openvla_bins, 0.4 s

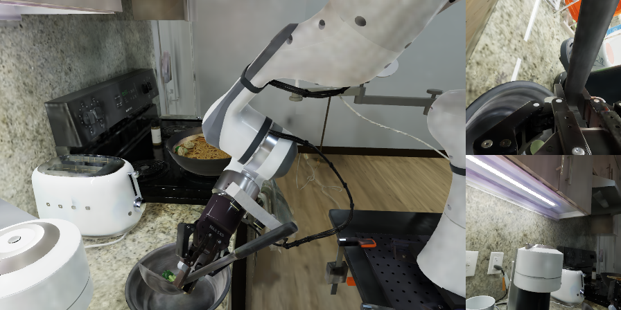R -85 226 505, -47 78 -42, -67 -62 -41, 19. Camera 491, 0 -91 -41

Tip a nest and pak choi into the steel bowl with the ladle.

130 126 132 110 124 140 0
